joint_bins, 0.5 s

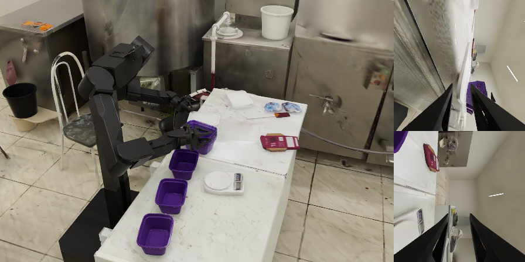R joints -54 41 94 -106 35 -18 41, 462 -53 203, 85 53 -1, 1 0 100, 39. L joints -35 -11 35 92 107 -11 -47, 196 408 9, 94 -22 -25, 24 -8 97, 33. Camera 934 -1451 1240, -29 77 -56, 93 36 0

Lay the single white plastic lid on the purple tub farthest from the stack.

128 128 128 128 128 128 128 102 128 128 128 128 129 128 129 30
